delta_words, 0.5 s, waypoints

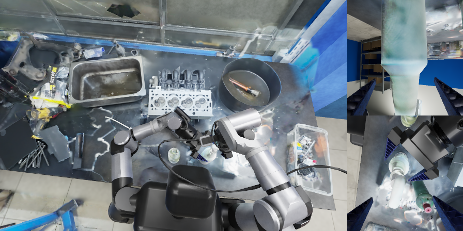R 224 822 211, -4 100 -1, -20 0 98, 103. L 215 970 198, 72 50 -48, 55 0 83, 103. Camera 1165, 1 92 39, 100 -1 0

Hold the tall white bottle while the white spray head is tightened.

R left 6 up 4 near 16 ccw 1 tipright 2 close 4 L right 0 tipaway 0 close 4
